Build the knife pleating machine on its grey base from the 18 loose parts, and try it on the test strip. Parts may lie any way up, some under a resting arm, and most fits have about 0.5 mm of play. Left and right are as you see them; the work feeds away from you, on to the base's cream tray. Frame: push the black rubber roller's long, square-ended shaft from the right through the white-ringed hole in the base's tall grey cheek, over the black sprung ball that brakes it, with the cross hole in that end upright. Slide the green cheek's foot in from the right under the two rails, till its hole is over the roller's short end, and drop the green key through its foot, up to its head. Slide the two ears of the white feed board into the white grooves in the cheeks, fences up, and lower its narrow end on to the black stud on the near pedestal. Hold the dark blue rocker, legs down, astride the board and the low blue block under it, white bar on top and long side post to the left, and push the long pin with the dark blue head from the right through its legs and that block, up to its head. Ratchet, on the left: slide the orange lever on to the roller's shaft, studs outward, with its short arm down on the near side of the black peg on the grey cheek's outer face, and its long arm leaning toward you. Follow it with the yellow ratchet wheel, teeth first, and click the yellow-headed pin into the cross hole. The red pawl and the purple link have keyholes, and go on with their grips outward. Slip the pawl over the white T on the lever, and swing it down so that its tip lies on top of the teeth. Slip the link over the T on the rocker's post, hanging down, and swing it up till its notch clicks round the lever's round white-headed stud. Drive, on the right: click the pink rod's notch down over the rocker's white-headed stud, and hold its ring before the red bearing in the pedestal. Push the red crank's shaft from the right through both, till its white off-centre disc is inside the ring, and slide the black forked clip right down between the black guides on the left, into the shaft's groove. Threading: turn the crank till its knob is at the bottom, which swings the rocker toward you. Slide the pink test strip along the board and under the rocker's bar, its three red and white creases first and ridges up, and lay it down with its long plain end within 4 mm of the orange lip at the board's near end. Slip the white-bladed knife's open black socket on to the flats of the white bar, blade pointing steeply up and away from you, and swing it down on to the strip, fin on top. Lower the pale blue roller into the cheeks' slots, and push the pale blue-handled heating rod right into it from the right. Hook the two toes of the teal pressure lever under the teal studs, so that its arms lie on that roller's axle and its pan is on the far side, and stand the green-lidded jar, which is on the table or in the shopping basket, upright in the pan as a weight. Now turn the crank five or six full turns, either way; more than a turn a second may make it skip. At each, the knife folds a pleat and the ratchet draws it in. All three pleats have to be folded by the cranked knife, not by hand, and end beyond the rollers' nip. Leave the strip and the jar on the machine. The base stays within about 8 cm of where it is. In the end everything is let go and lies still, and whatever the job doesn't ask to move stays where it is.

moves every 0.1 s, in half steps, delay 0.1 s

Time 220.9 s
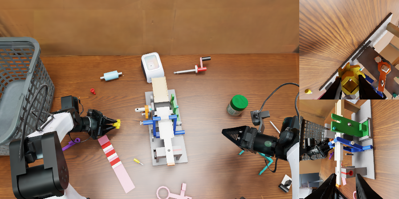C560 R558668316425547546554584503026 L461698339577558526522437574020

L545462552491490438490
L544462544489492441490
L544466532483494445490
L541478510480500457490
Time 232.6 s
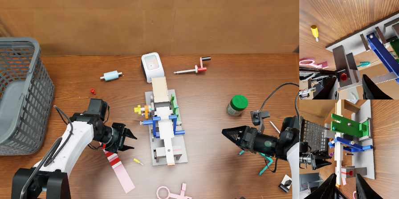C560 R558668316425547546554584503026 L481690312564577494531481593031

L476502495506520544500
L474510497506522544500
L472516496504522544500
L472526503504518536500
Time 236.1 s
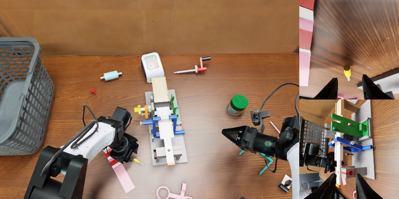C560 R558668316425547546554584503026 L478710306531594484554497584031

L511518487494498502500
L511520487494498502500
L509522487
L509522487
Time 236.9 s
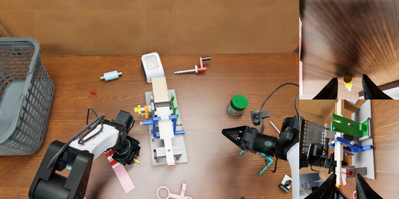C560 R558668316425547546554584503026 L480714305531594483553497584031

L506504492
L506504492
L504504494
L502502496
L502502498
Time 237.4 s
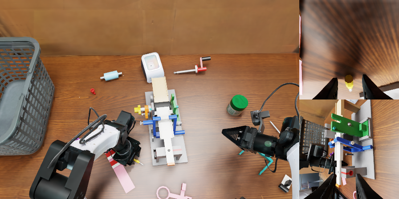C560 R558668316425547546554584503026 L480714304530594482553499585031

hold
L502502498500500500476
L502500498500502500476
L502500502502502500491
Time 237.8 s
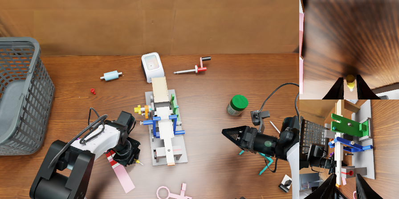C560 R558668316425547546554584503026 L480714304530594482553500585008

L500500502
hold
hold
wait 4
L500482502502500500491
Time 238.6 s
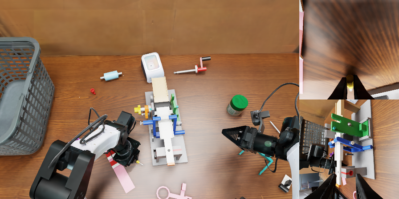C560 R558668316425547546554584503026 L480714304530594482553500585009

L500464502502500500491
L502448506504500498492
L505432518510500495492
L508434542526510491492
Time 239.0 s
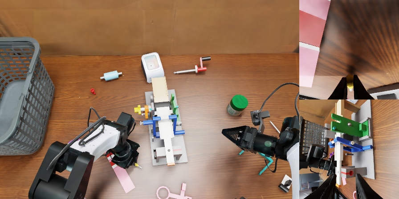C560 R558668316425547546554584503026 L479711301528593477553505585008

L505444554537522488492
L501452554543532488492
L499452554545538488492
L497452556547538485492
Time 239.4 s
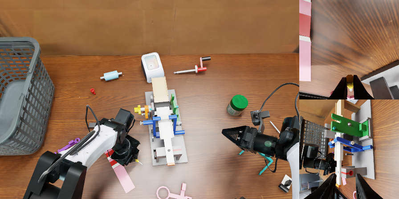C560 R558668316425547546554584503026 L480706305531594487562490578008

L495454554547540485492
L493456552547540487492
L492458546545542488492
L492458542545542488492
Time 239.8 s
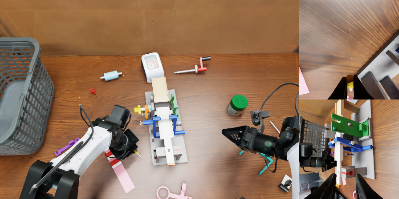C560 R558668316425547546554584503026 L480702312536593501573471562008

L494460538545542488492
L496458534543544486492
L498458532543544486492
L498458532543544486492
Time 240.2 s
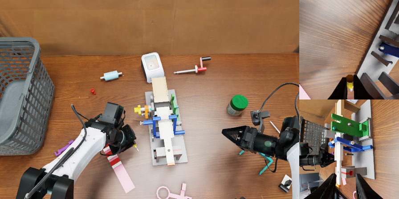C560 R558668316425547546554584503026 L478699318541590511581458541008

L500456532545544486492
L500456532545546486492
L500454530545546486492
L502454530545546486492
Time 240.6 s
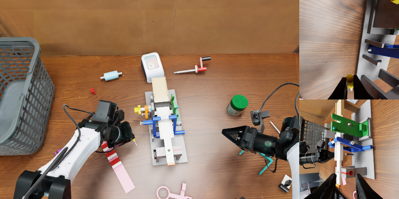C560 R558668316425547546554584503026 L478696323549585519584448516008

L502452532547546483492
L502452534547546483492
L502452534547546483492
L504452536547546485492
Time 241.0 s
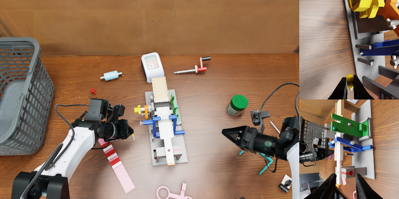C560 R558668316425547546554584503026 L477693327558578524581442490008

L504450540549546485492
L504442546551546483492
L505440548553546483492
L505440548553546483492
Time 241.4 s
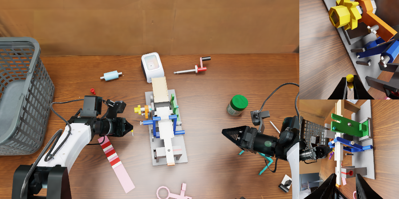C560 R558668316425547546554584503026 L477691332567570524574442466008

L502440546555546483492
L500440544555546481492
L500440542553546481492
L500440542555546481492
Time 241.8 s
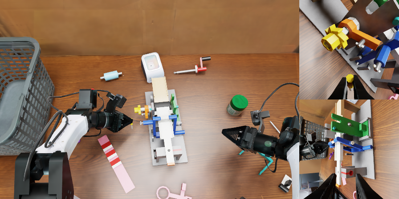C560 R558668316425547546554584503026 L476687337576561522560446442008

L500438542557546481492
L498436542559544481492
L498436542561544481492
L496438544561542481492
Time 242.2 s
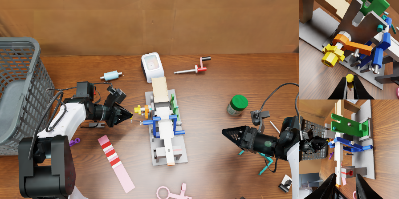C560 R558668316425547546554584503026 L476683342584552515543454422008

L496438544561542479492
L494440544563542479492
L492440546565540478492
L502448544563534481492
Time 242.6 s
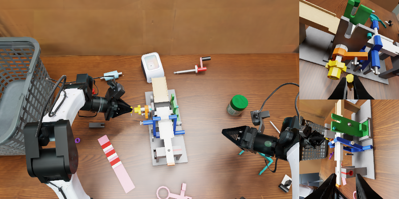C560 R558668316425547546554584503026 L477679346590544504522464409008

L514458541559528481492
L520466529545518484492
L523472521531510486492
L527476515521504487492
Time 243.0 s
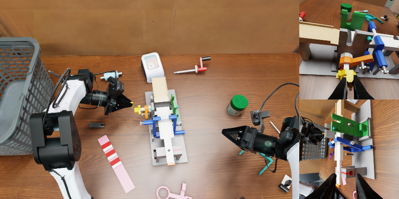C560 R558668316425547546554584503026 L478679351592540503511482402008

L525480509513502487492
L516482499503500488492
L510482497501500490492
L508482498501500490492
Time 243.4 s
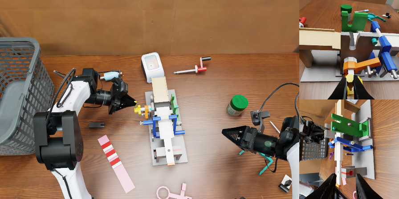C560 R558668316425547546554584503026 L481680352592539503509486401008

L508486498503500490492
L510490497503500490492
L508490498502500492492
L506490496500500494492
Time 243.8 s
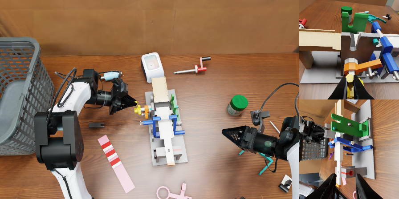C560 R558668316425547546554584503026 L481680352593537504510487401008

L506490496
L504490496
L504490496
L504490496
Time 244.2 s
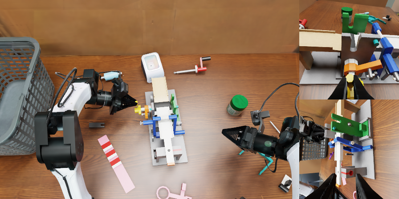C560 R558668316425547546554584503026 L482680352593537504510487401008

L504490496
L502492496
L502492498
L500492500
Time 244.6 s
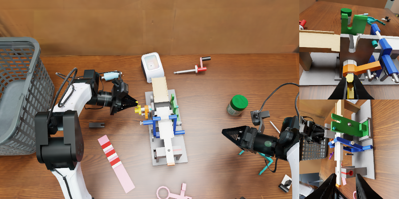C560 R558668316425547546554584503026 L482680352593535504509486401008

L500492500
L500492500
L500492500
L498492502
L498494502
L498494502
L498494502
L498494502
L498496502
L498496502
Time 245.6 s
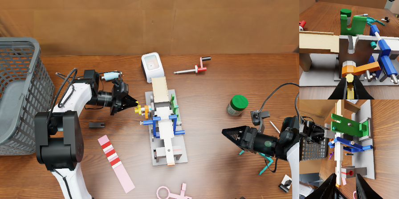C560 R558668316425547546554584503026 L482680351594535504509486401008

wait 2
L502498506
L505498510504500498492
L510498507
L516498505
L522498501
L522498497494500498492
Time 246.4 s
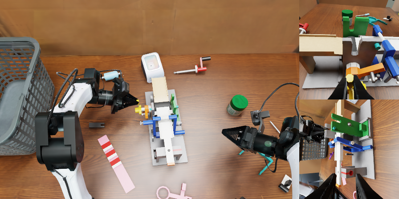C560 R558668316425547546554584503027 L484679353594535505509491401008

L516500493492500498492
L516504493492500498492
L518504495494500498492
L516504495494500498492
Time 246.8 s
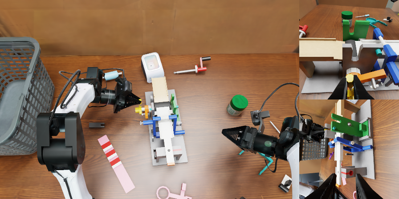C560 R558668316425547546554584503027 L486679353594535505509491401008

L510504493492500498492
L504504494492500498492
L502504496494500498492
L502504496
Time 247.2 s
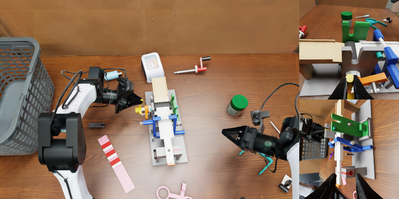C560 R558668316425547546554584503027 L487679353594535504508490401008

L502504498
L502504496
L502504498
L502504498
L502504498
L502504498
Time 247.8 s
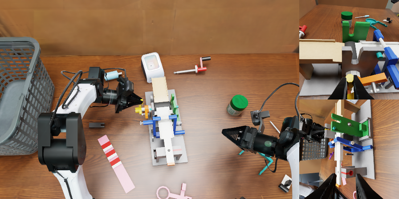C560 R558668316425547546554584503027 L487679353594534504509489401008

L502504498
L502504498
L502504498
L502504498
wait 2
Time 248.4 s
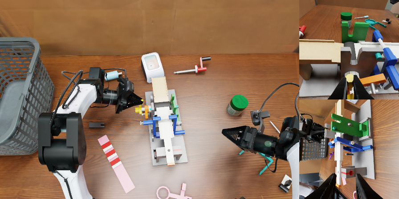C560 R558668316425547546554584503027 L487679353594534504508488401008

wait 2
L500492502
L498482504498498500492
L490480509
L483480513
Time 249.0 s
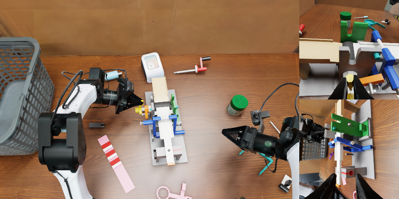C560 R558668316425547546554584503027 L487679351594534503509484402008

L473480521508498502492
L469484526512500501492
L463496528514498501492
L464506530514498501492
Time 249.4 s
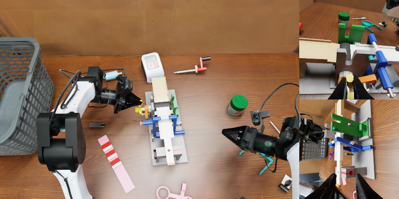C560 R558668316425547546554584503027 L485677352594535502509482402008

L473516525514500501492
L481520523514500501492
L485522521512500501492
L485520517508500504492
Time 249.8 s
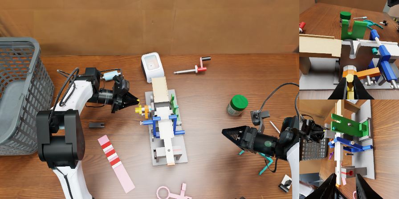C560 R558668316425547546554584503027 L484678353594533502508483402008

L485526517508500504492
L485530517508498506492
L485536515506498508492
L485540511502498508492
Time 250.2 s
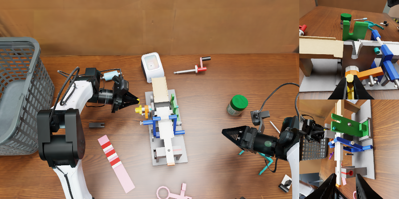C560 R558668316425547546554584503027 L483679354595532503508486401008

L486538507500498506492
L486532507500498506492
L486530505500498506492
L486528505500498506492
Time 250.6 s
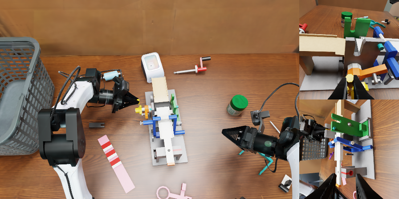C560 R558668316425547546554584503027 L483680354595532503508487401008

L486528505500498506492
L486528505498498506492
L486528505498498506492
L486526505498498506492
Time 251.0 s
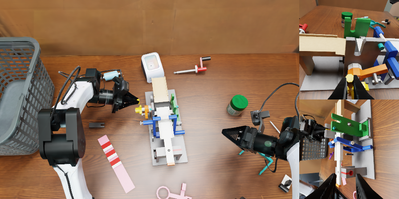C560 R558668316425547546554584503027 L483681354595531503508486401008

L488526503500498508492
L490524503501500510492
L490524503501500510492
L490522503501500510492
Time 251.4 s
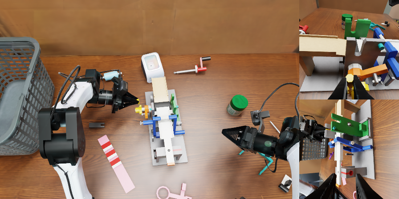C560 R558668316425547546554584503027 L483681354596529503508487401008

L490522505501498510492
L490522505499498512492
L490522503499498512492
L490522503499498512492
L490524503499498512492
L490522503499498512492
L490522503499498512492
L490522503499498512492
L488518503497498518492
L484512505495496526492
L478512507497496526492
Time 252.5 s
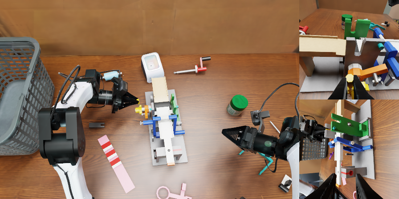C560 R558668316425547546554584503027 L483681354596529503507487401008

L475512511499496524492
L479508511501498520492
L491490511504500508492
L501478514508500502492
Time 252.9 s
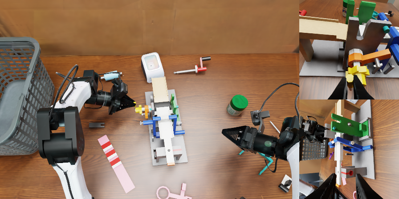C560 R558668316425547546554584503027 L479687354591541503511483402008

L503468516510500497492
L505466514510500495492
L505464514510500495492
L505468512508500496492
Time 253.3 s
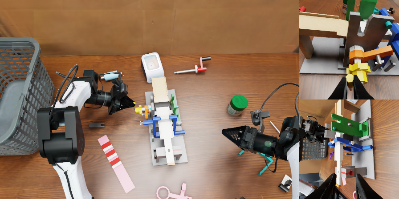C560 R558668316425547546554584503027 L479686354590543503511484402008

L504472508506500496492
L504478504504500494492
L504482500
L504484500
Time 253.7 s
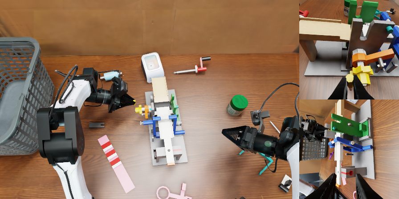C560 R558668316425547546554584503027 L479685356591541504511486402008

L502488500
L502490500
L500492500
L500492500
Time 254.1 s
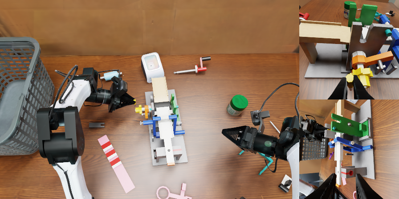C560 R558668316425547546554584503027 L479684356592540504510486402008

L500494500
L500494500
hold
hold
